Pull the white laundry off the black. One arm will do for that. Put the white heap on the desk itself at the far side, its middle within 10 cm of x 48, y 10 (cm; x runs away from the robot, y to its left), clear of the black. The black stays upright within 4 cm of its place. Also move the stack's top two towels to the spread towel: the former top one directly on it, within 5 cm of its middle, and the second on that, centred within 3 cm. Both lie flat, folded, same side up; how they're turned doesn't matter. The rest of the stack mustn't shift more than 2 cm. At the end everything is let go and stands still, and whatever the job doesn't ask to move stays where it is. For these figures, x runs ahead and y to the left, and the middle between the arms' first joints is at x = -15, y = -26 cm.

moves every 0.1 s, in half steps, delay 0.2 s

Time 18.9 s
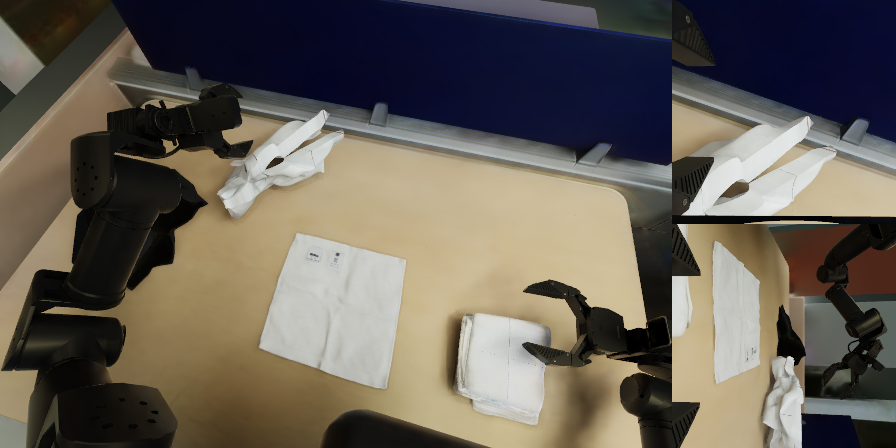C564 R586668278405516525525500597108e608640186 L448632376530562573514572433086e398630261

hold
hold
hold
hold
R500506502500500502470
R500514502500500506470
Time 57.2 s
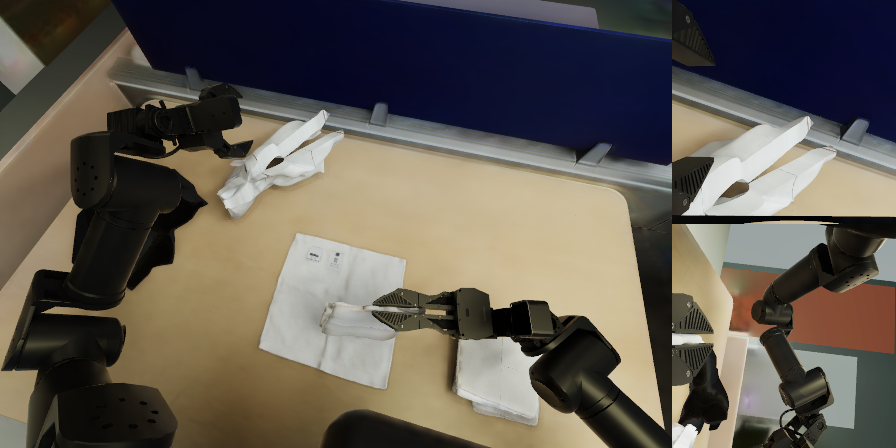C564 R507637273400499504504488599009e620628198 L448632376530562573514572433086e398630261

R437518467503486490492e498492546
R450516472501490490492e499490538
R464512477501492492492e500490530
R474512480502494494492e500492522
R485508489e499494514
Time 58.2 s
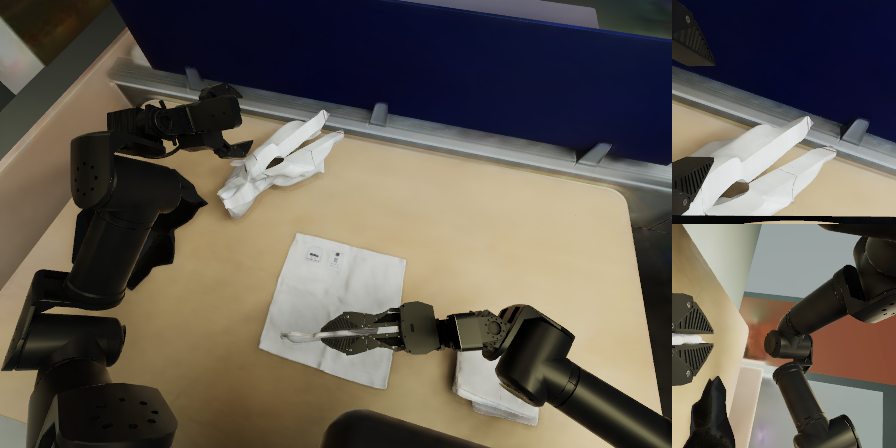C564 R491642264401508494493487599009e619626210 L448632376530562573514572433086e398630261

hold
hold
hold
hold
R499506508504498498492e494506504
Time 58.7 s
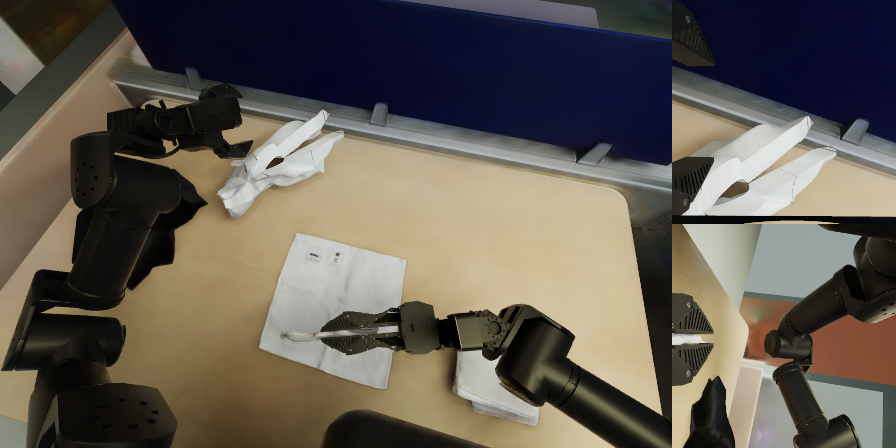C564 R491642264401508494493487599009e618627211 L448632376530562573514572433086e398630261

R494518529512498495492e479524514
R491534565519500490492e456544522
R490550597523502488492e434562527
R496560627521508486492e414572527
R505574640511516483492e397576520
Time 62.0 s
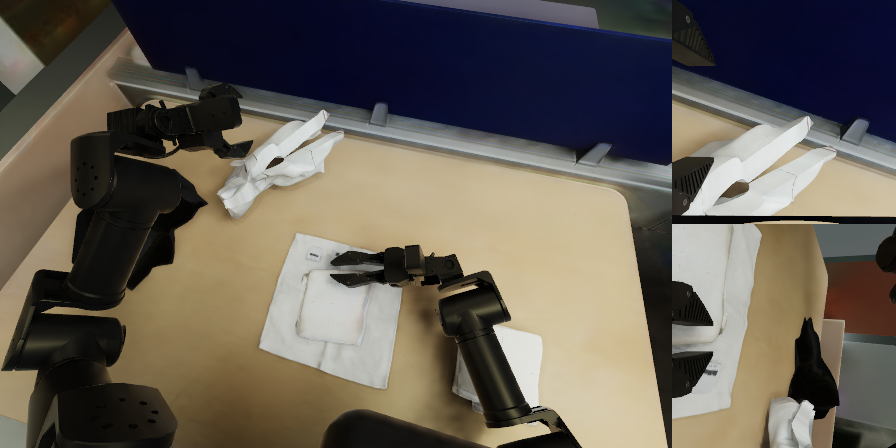C564 R494685307406533507505492600025e573653217 L448632376530562573514572433086e398630261

R498496502
R498486504498500498518
R498474504496502496517
R498466504496502496513
R500470504496502494505e539488509
R502482502496502496500e543486513
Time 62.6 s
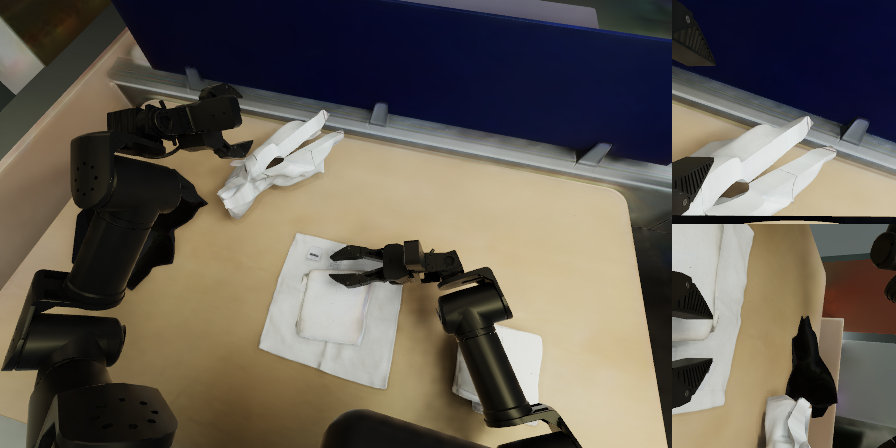C564 R493680308406534508506494600041e574653217 L448632376530562573514572433086e398630261

R504484502498500494518
R500478502496500494517
R498468504496500494513
R500470504496502494505e525486516
R500478504e527486514
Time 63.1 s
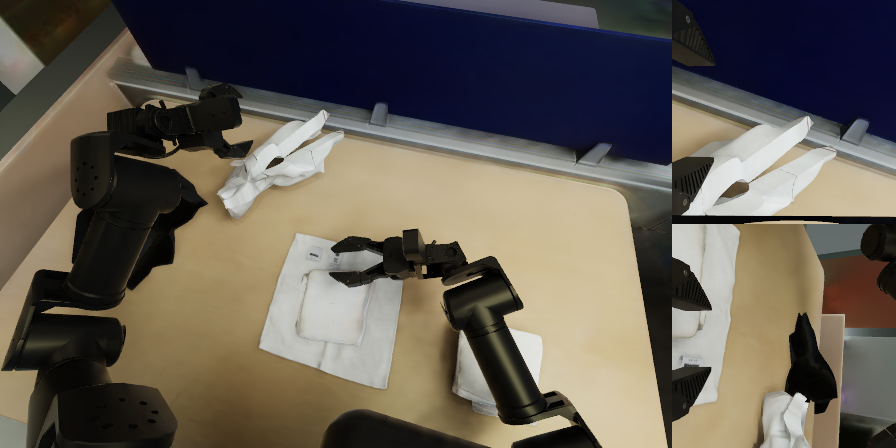C564 R493675309407537507507498600056e579651219 L448632376530562573514572433086e398630261

R504494502
hold
hold
hold
R514502499498500500500e506500498
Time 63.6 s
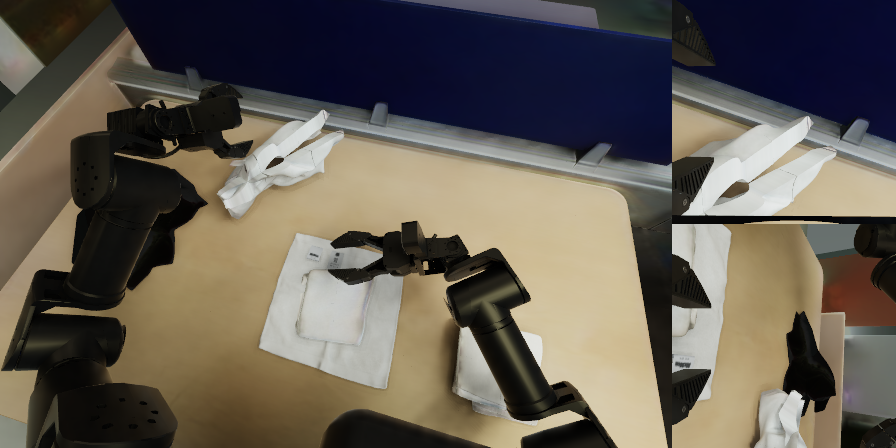C564 R493672309408539508508499600059e583649219 L448632376530562573514572433086e398630261

R546504496494502504500e513502483
R592506493493508511500e523506460
R637514485491512515500e533508437
R672518470491514517500e540506423
R699518456495518514500e545502410
R716516436499520510500e546494402
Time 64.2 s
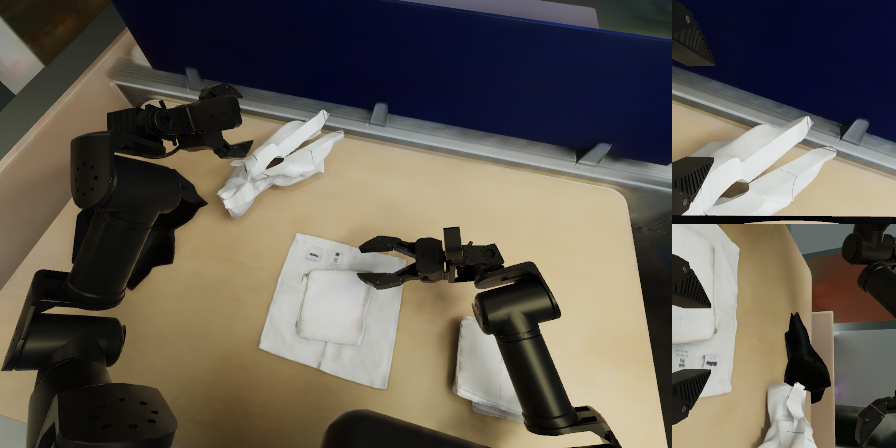C564 R513672306405531509511504599059e588650212 L448632376530562573514572433086e398630261

R718510418500518506500e546488402
R707502407504516500500e543480408
R685496405506514496500e538476419
R651492411505510492500e533474431
R612492427503508492500e524478448
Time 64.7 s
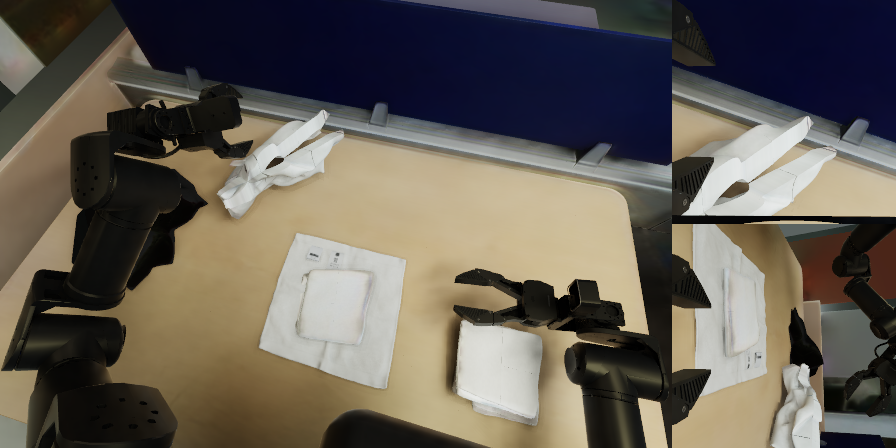C564 R568672285406524523524503597059e599647190 L448632376530562573514572433086e398630261

R569494454502504494500e513486467
R528500480e505494488
R506500496
hold
hold
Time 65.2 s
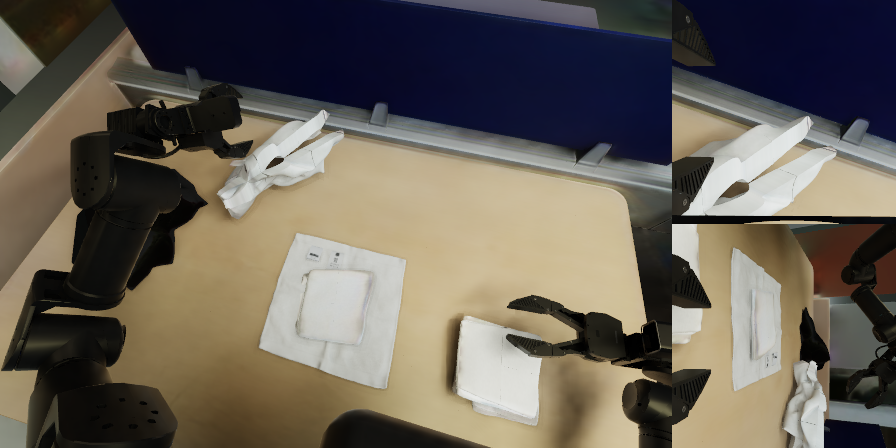C564 R584670275408528526527500596059e603644182 L448632376530562573514572433086e398630261

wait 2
R502510496503500508492
R502518496503500514492
R500516502501500512494e513492507
R500512504501500510489e521486508
R504518496501498508491
R500518498501498510493
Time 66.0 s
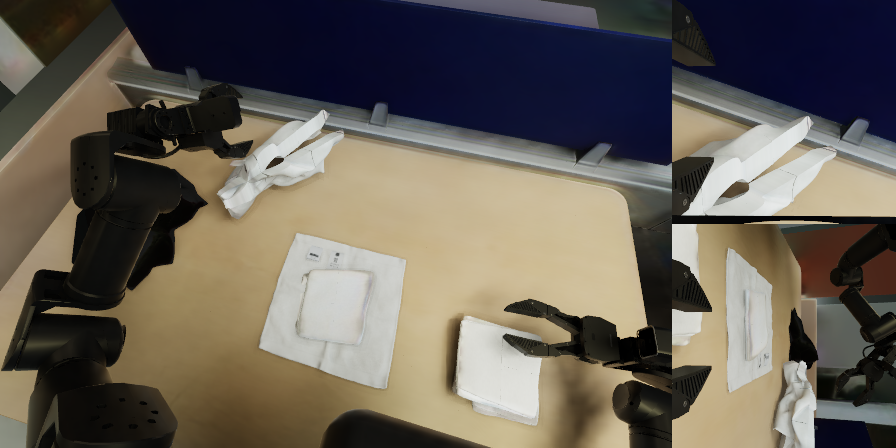C564 R584672275406520526527500596051e603644183 L448632376530562573514572433086e398630261

R500514502501500512489
R500512502503500510490e513492517
R500516498501498508493e517488515
R500514500500498506500
R500512500500500504494
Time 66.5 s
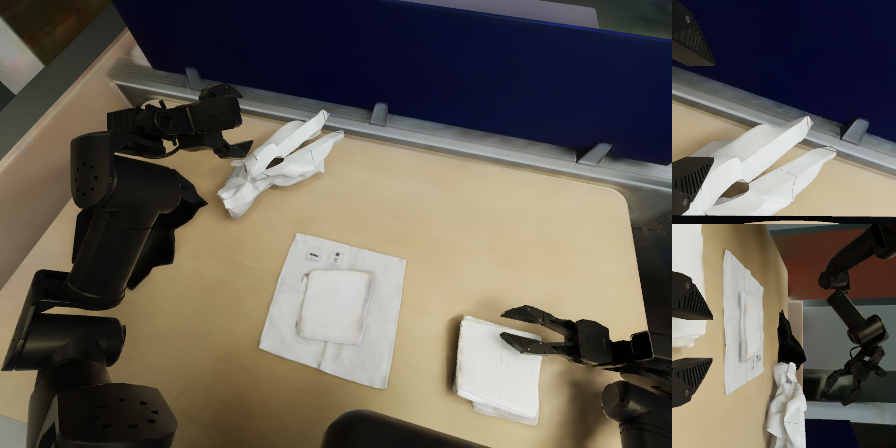C564 R584675274404511526526500597036e605643187 L448632376530562573514572433086e398630261

R502510500500500504494
R500510500500500504495e513490513
R500512500498498502500
R500512500498498502500
R500506502
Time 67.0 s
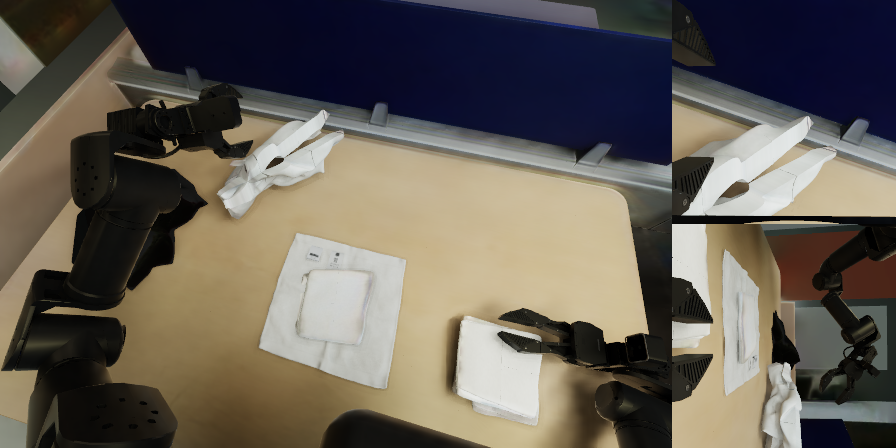C564 R584678274404507526526501597030e607641190 L448632376530562573514572433086e398630261

R500508500
R502508500e513490511
R502510500e513488513
R500514500
R498512500
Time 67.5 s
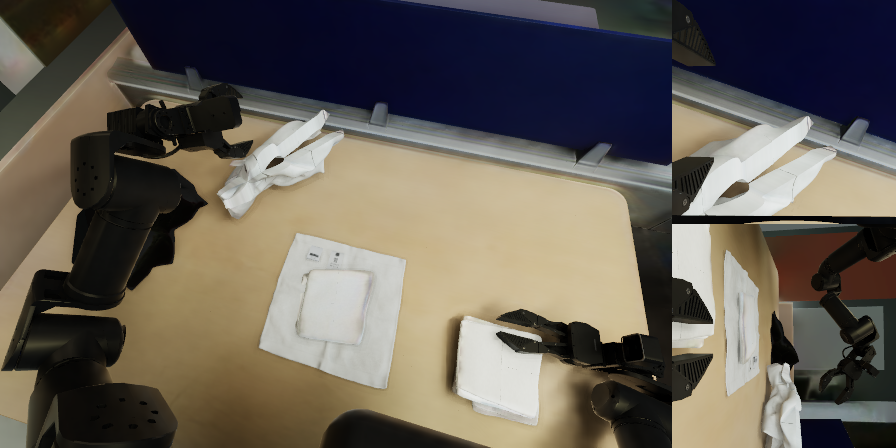C564 R585680274403506525525502597029e608640193 L448632376530562573514572433086e398630261

R498508500
R498506500500500502471
R498506498500500500471e506494505
R496506498498500500480e506494503
R498506496498498498492
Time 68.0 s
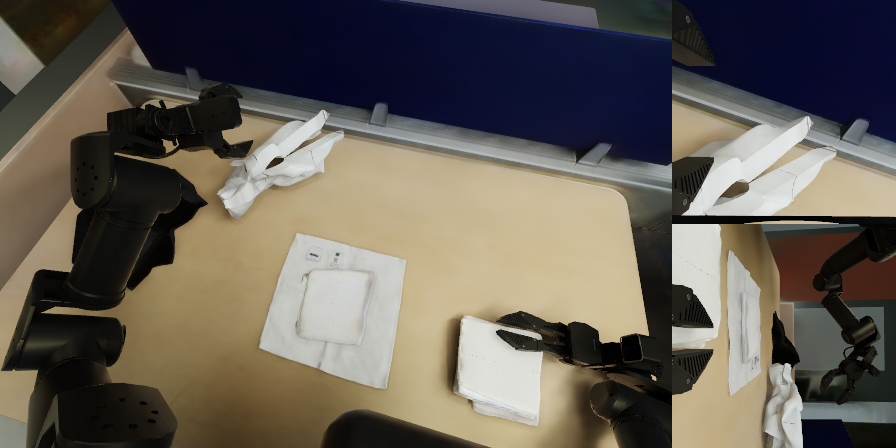C564 R585681274404505526526501597009e609640194 L448632376530562573514572433086e398630261

R498506498500498500492
R498504498500500500492
R498504498
R500502496
R500502496
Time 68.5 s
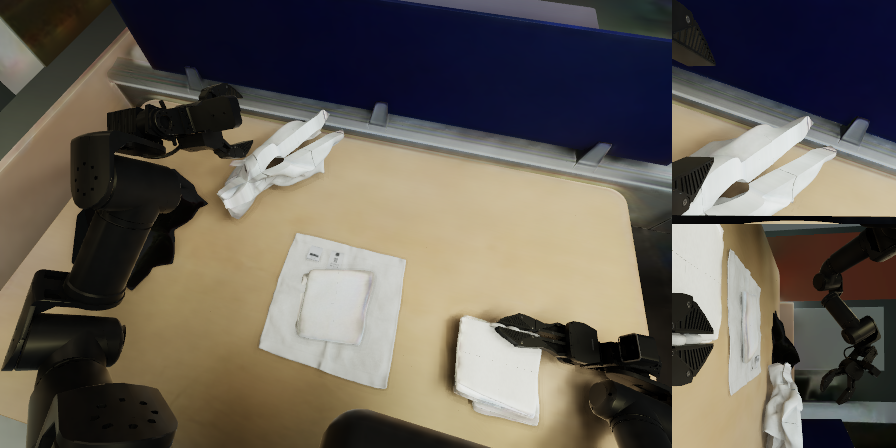C564 R585681274404505526526501597009e609639195 L448632376530562573514572433086e398630261

hold
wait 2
R500496500e500500498
R496482500502500504492e499500488
R494460500506502505492e498502476
R494436502513504509492e497502464
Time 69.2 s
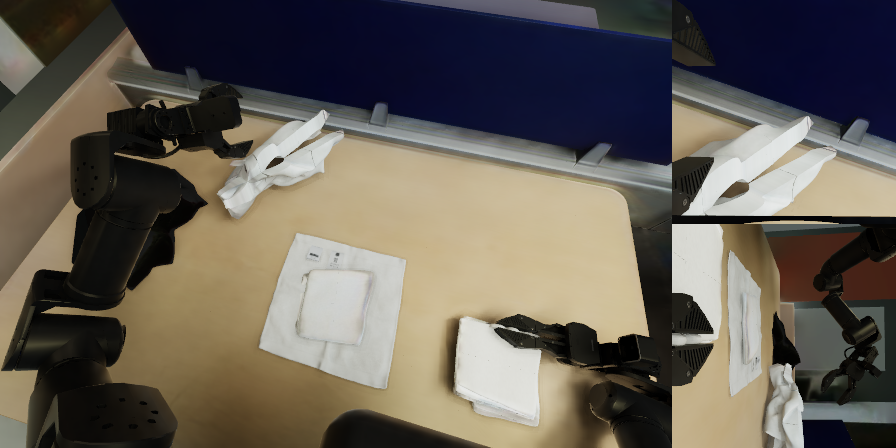C564 R584681273403505525525502597009e610639192 L448632376530562573514572433086e398630261

R498418500517504509492e496500456
R499406492519504507492e496498448
R503394486518504505492e495494440
R502390476518504501492e495490436
R502392470518502495492e495486434
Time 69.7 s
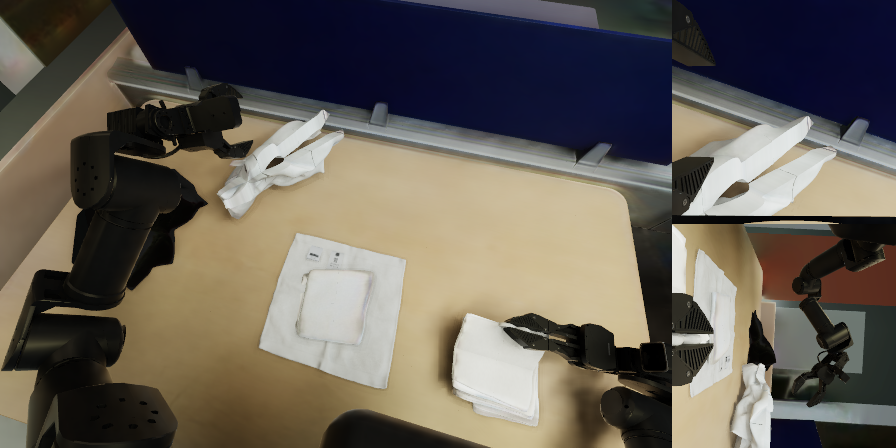C564 R583665272404498526527493596009e609639183 L448632376530562573514572433086e398630261

R499398464515502491492e495482436
R495404462515502489492e495480440
R491418461511500487492e496480446
R489434465509500487492e496482456
R492450475507500489492e495486466
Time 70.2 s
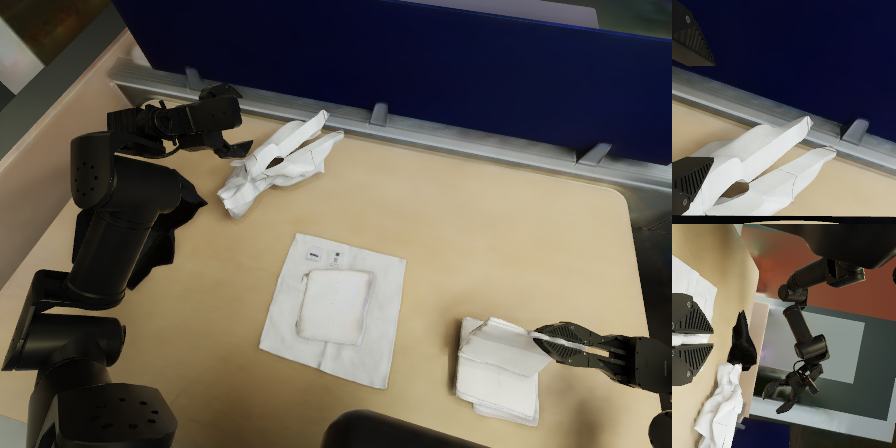C564 R581639262404502526526480595009e608635167 L448632376530562573514572433086e398630261

R495468484503500494492e496492480
R498482496e499496492
R500490500
R500490502
R500490502
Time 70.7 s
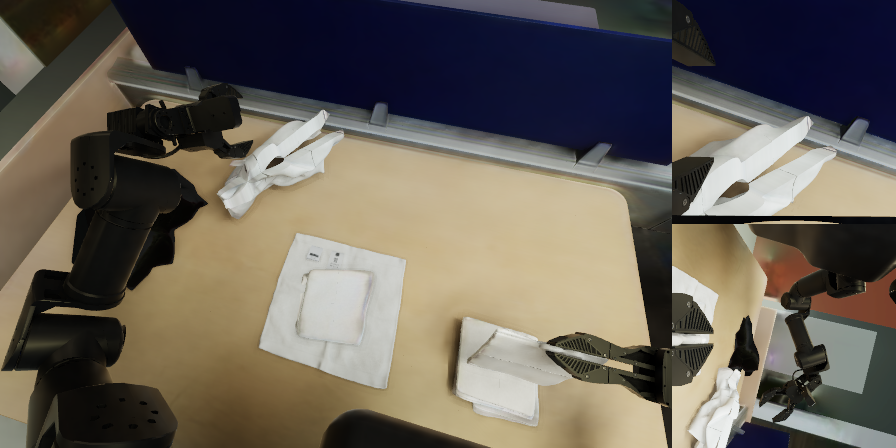C564 R580634258404507526524477594009e608632162 L448632376530562573514572433086e398630261

R500490502
R500490502
R500494502
R500496502
hold
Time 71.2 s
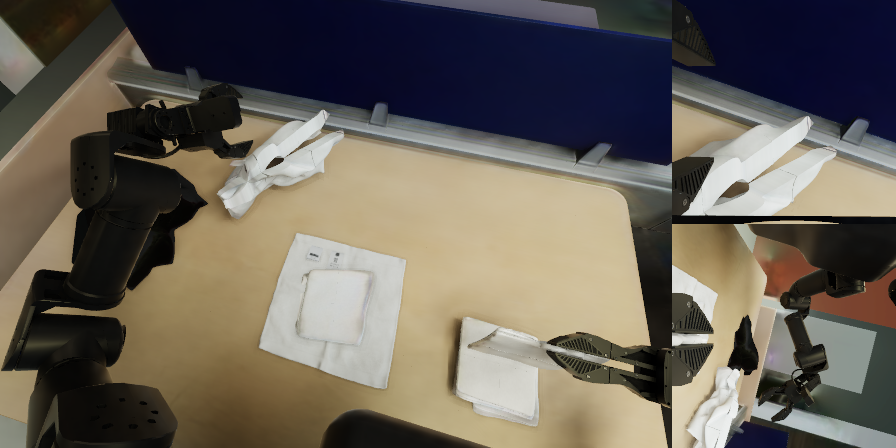C564 R580633258404506526524476594009e608632162 L448632376530562573514572433086e398630261

hold
hold
hold
hold
hold
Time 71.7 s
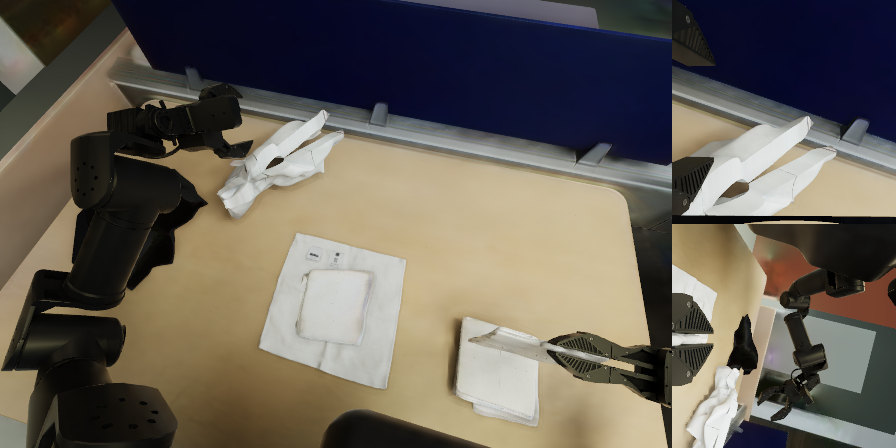C564 R580633258404506526524476594009e608632162 L448632376530562573514572433086e398630261

hold
hold
hold
hold
R496500502e498502502
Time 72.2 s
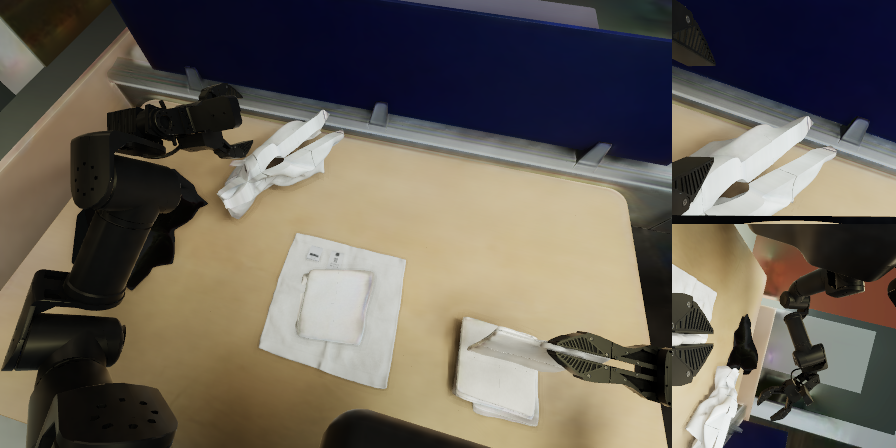C564 R580633258404506526524476594009e608633162 L448632376530562573514572433086e398630261

R483502513500500502492e499506508
R464504527498498504492e501508516
R443506535498494506492e502512526
R423506542498492506492e505514532
R406506548497492506492e505514538
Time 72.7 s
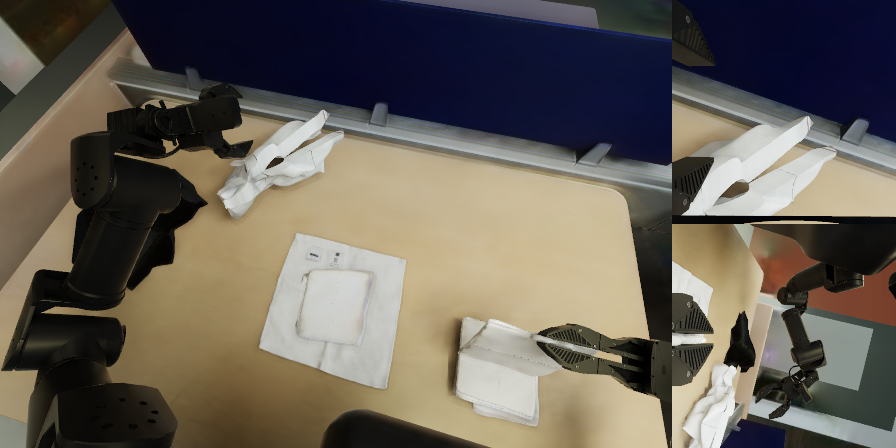C564 R574633263404504526525477594009e608634165 L448632376530562573514572433086e398630261

R391504547497490506492e505514542
R377504544497490506492e506514548
R369504537496488504492e506512550
R362504525494488502492e506510552
R359504516496488502492e506508554
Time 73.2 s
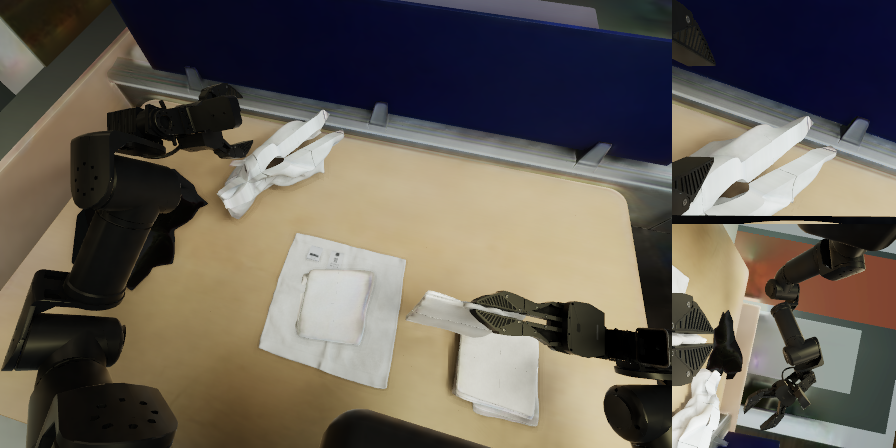C564 R550634275402499521521481596009e608637174 L448632376530562573514572433086e398630261

R358506502496488500492e504506554
R361510491496488498492e504504552
R370510481498488496492e506500550
R381514472498490494492e508498548
R393516465498490494492e507496542
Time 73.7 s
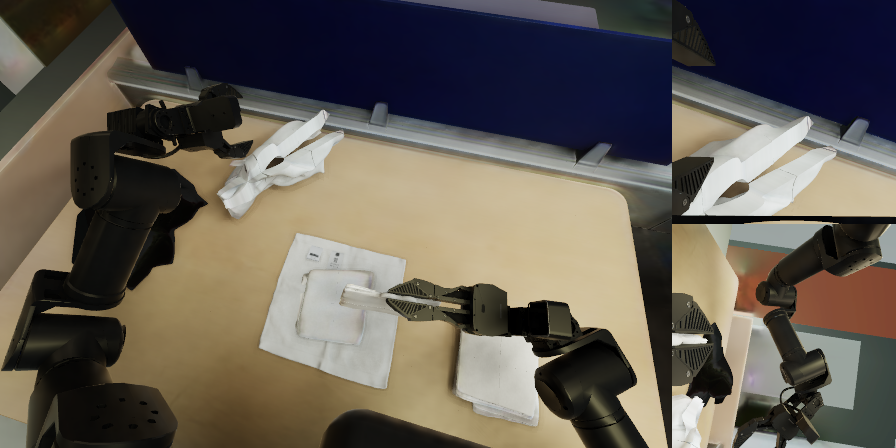C564 R512636278401499514514485598009e610639188 L448632376530562573514572433086e398630261

R406518459498492494492e505494538
R423518460500494494492e507494532
R437518461500494494492e506492528
R451516466500494494492e504494522
R466514475500496494492e503494516
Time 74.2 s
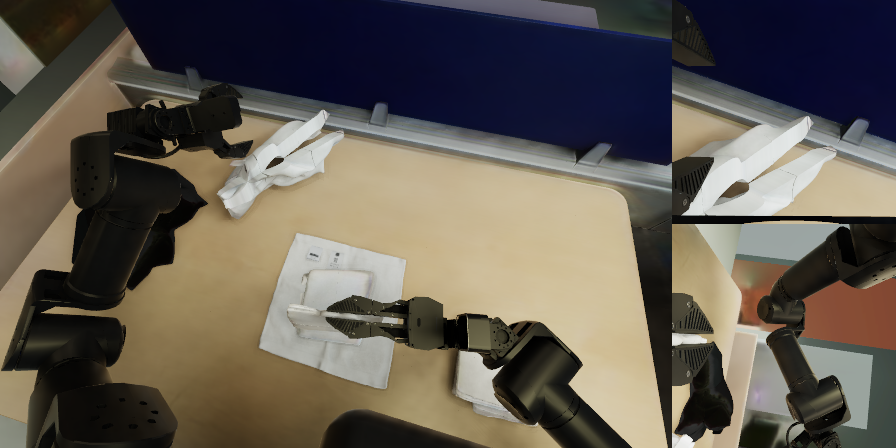C564 R490639271401504509509486599009e611638196 L448632376530562573514572433086e398630261

R483508483e503496508
R493506491e502498502
R500504496
hold
hold
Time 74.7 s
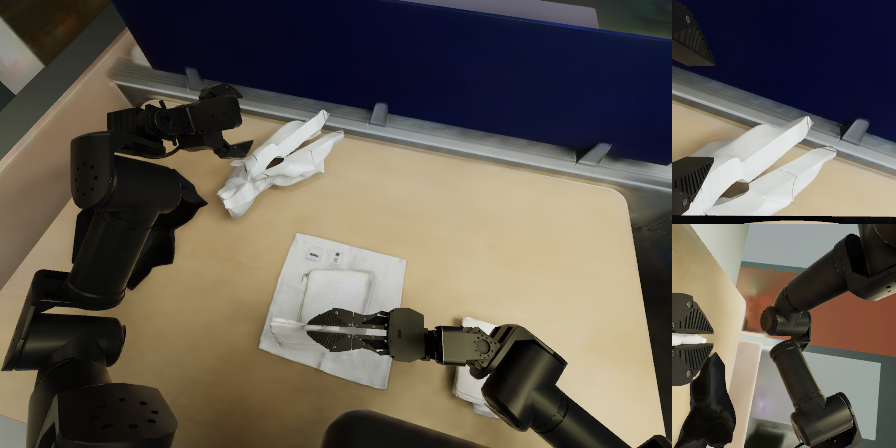C564 R485641267400506508507486599009e611637199 L448632376530562573514572433086e398630261

hold
hold
hold
hold
hold
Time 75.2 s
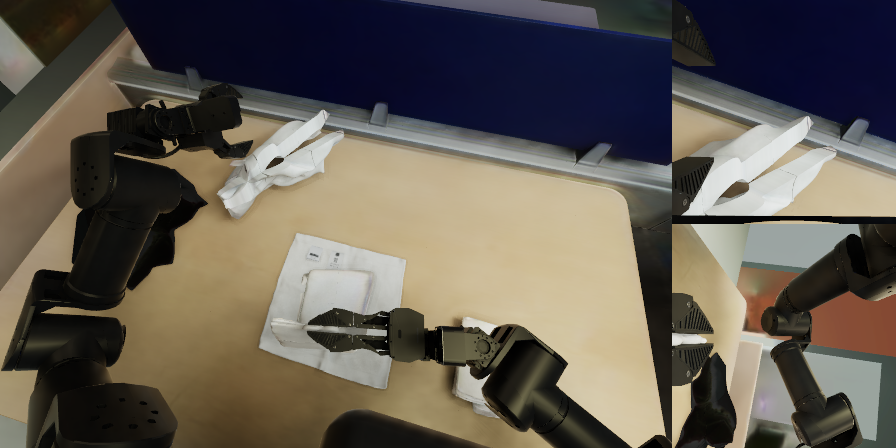C564 R485641267400506508507486599009e611638199 L448632376530562573514572433086e398630261

R501506514502500500492e492508503
R506524548508504495492e473524508
R514546595513510491492e445544515
R527568628511516489492e421558516
R538588643505520488492e401562516
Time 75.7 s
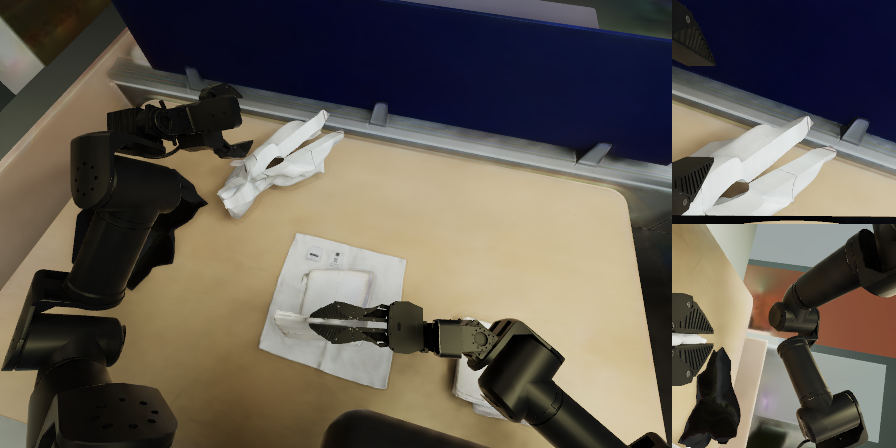C564 R487646276401510510508480598009e605642201 L448632376530562573514572433086e398630261

R545608635495522486492e389558515
R543618609483520489492e389548513
R532618576475516494492e397536510
R520600543476512498492e416524507
R507566517482508501492e446514500
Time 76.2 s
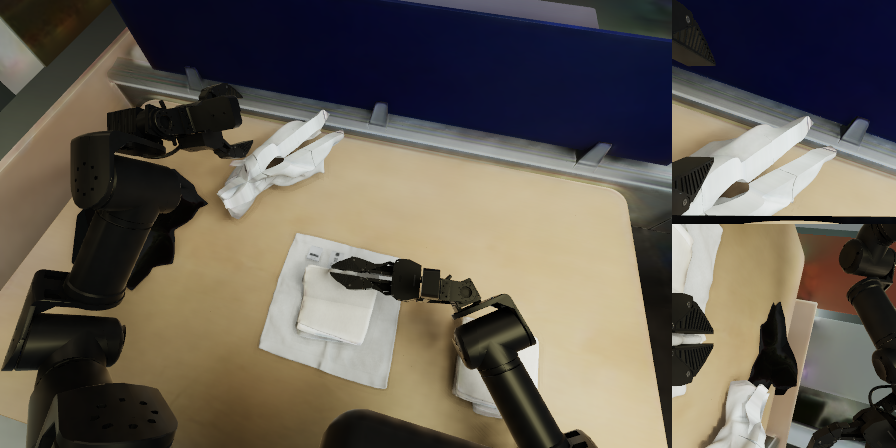C564 R496671303405523522518482597009e585653204 L448632376530562573514572433086e398630261

R502528504492504503492e476506498
R500506500
hold
hold
hold
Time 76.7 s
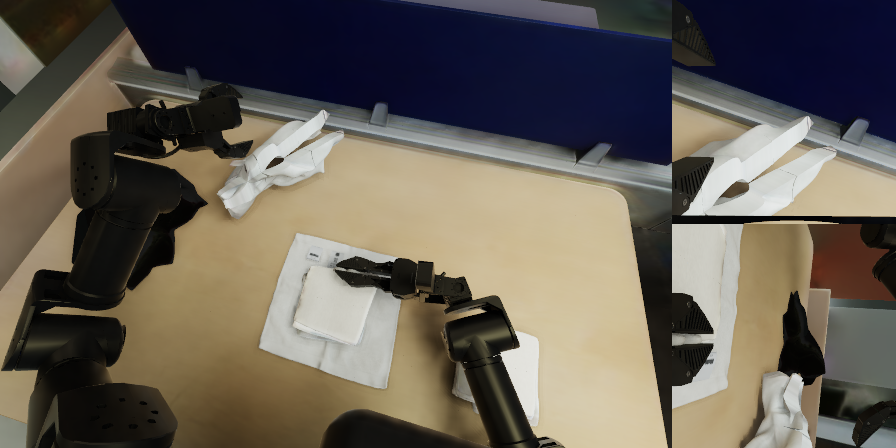C564 R497682307406525524522491597009e574656205 L448632376530562573514572433086e398630261

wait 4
R500502500500500500518
R500502500500500500518
R500500500500500500515
R498498500500500500506
hold
hold
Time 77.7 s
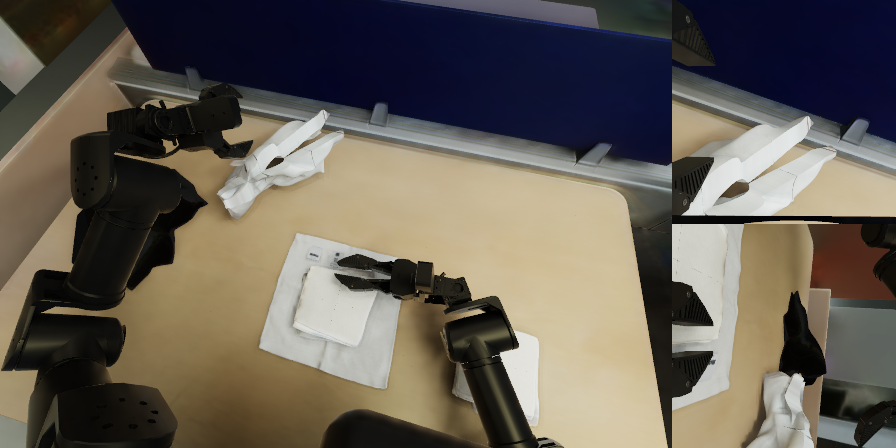C564 R497682306406525524522491597025e574656205 L448632376530562573514572433086e398630261

hold
hold
R500488502500500500536
R498476504500500500536
R498468504500500500527
R500468504500500500511e537490509
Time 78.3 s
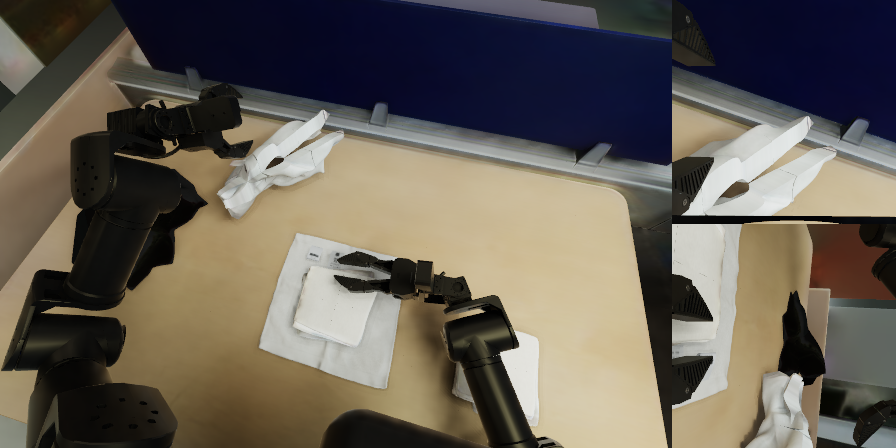C564 R497681307406525524522491597042e574656205 L448632376530562573514572433086e398630261

R502474504e543488513
R502480502502498496537
R498474504502498498536
R500468506502500500528
R500470506500500500511
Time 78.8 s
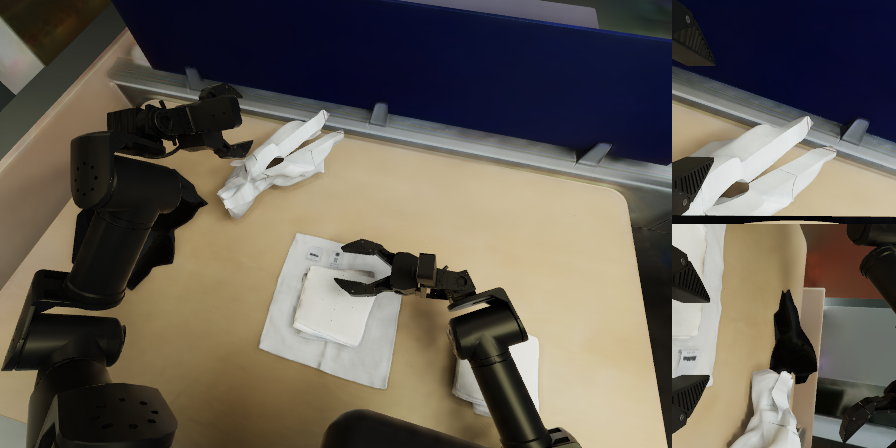C564 R496673308406525524522491597086e580654206 L448632376530562573514572433086e398630261

R502474506e527490512
R502484504e527490510
R504498500
hold
hold
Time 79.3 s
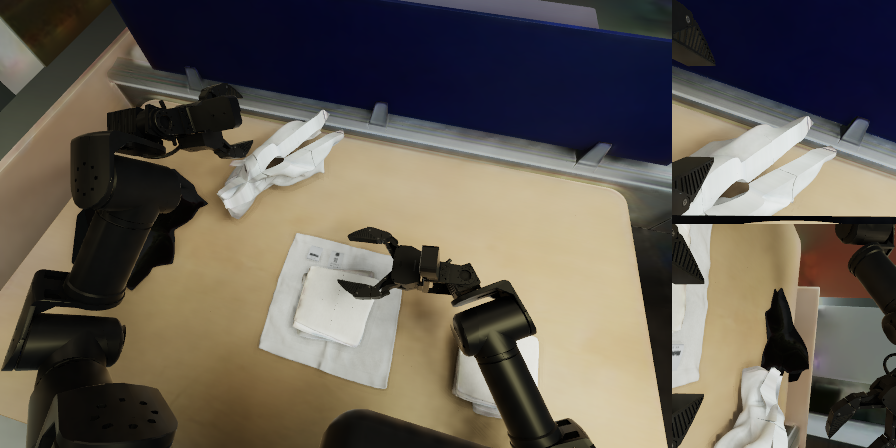C564 R496668308406525524522491597097e583653208 L448632376530562573514572433086e398630261

hold
hold
hold
hold
hold
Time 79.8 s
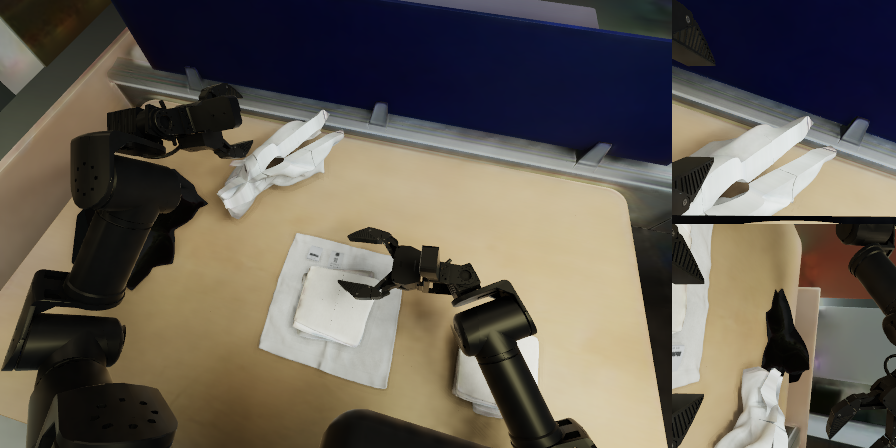C564 R496668308406525524522491597097e583653208 L448632376530562573514572433086e398630261

hold
hold
hold
hold
hold
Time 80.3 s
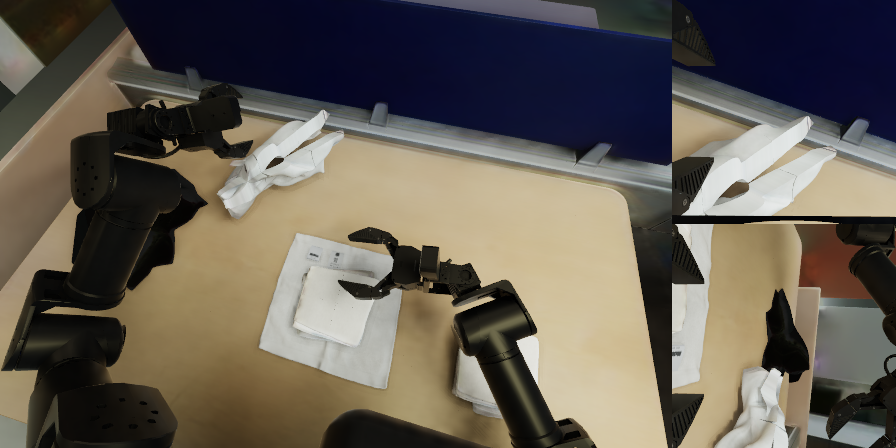C564 R496668308406525524522491597097e583653208 L448632376530562573514572433086e398630261

hold
hold
hold
hold
hold
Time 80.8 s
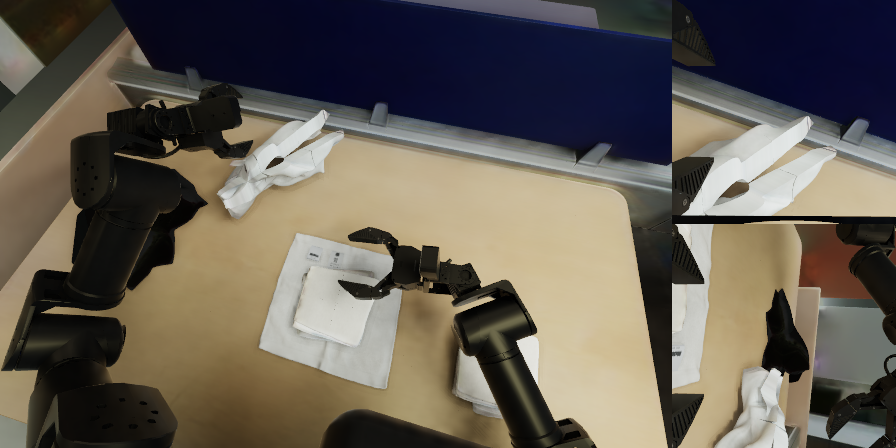C564 R496668308406525524522491597097e583653208 L448632376530562573514572433086e398630261

done
